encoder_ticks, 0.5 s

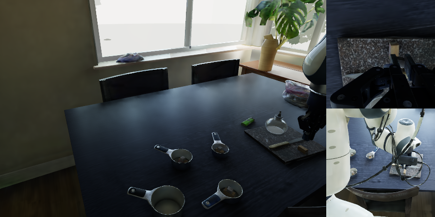R joints -14 30 -7 -133 13 161 -25, 462 -202 82, -1 1 -100, 15 99 1, 15. Camera 186 513 483, 79 -42 -45, -47 -88 0
1883,2385,1964,534,2193,3884,1766,15

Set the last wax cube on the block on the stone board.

1870,2440,1980,553,2200,3929,1765,0
